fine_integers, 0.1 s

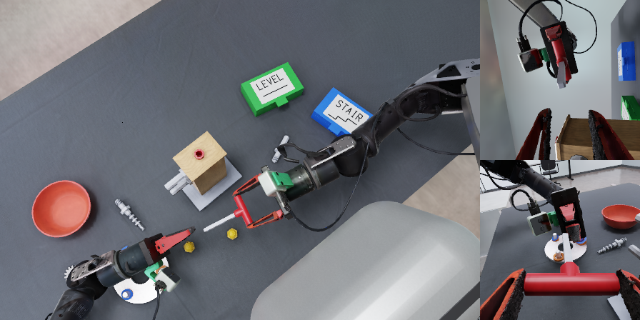R 296 -15 198, 23 95 -20, 96 -26 -13, 63. L 341 105 168, -24 -95 19, 9 -22 -97, 32. Camera 222 61 919, 21 -17 -96, -63 -77 0
29576,-1455,19783,-16016,-10865,-11781,6339,34095,10523,16759,-3760,-19140,23631,3185

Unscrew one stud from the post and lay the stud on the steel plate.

32864,-7988,19072,-16298,-8793,-10228,4828,38976,11558,17306,-7576,-22377,24784,3238
